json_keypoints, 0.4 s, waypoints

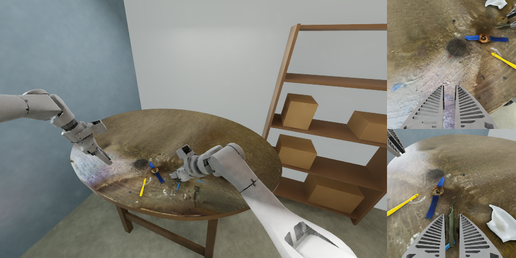R 450 113 33, 50 50 -71, 71 -71 0, 30. L 483 445 80, 22 -27 -94, -78 -63 0, 25. Base. Camera -109 25 609, 87 0 -50, 1 -100 1
{"right": {"points": [389.9, 52.9, 118.2, 432.2, 130.8, 33.5, 467.7, 95.4, 33.5]}, "left": {"points": [457.1, 476.9, 192.2, 465.5, 430.5, 79.6, 501.0, 458.9, 79.7]}, "base": [0.0, 0.0, 0.000]}

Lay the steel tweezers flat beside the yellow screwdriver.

{"right": {"points": [389.6, 53.8, 104.1, 431.8, 132.0, 19.6, 467.5, 96.3, 19.5]}, "left": {"points": [456.8, 476.8, 192.2, 465.2, 430.1, 79.5, 501.1, 458.9, 79.7]}, "base": [-0.1, 0.2, 0.001]}
